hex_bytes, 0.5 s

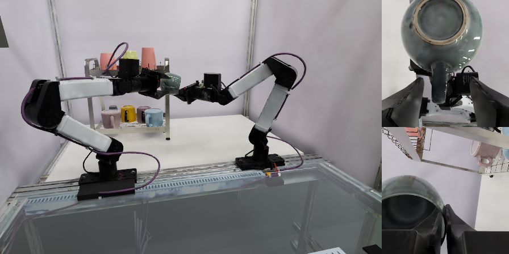R -74 195 1099, -78 -3 62, 11 98 18, 5. L -106 148 1019, 50 7 87, 18 -98 -2, 57. Camera 469, 0 31 95, 100 0 0

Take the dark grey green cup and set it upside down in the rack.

800800800800800800FFF7DF7AF82C8567D87FA849
